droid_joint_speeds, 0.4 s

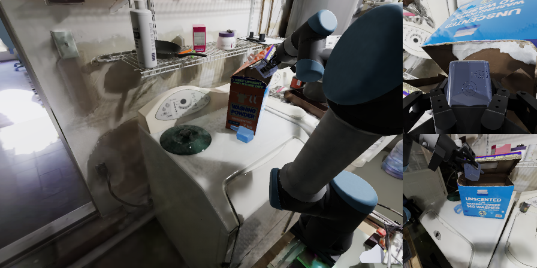R joints -230 -108 122 -151 -68 128, 484 -226 322, 72 -28 -64, -2 91 -42, 57. Camera -19 537 558, 64 -51 -57, -61 -79 2

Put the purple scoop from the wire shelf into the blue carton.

[0.30, 0.16, -0.22, 0.11, -0.45, 0.01, 0.80]
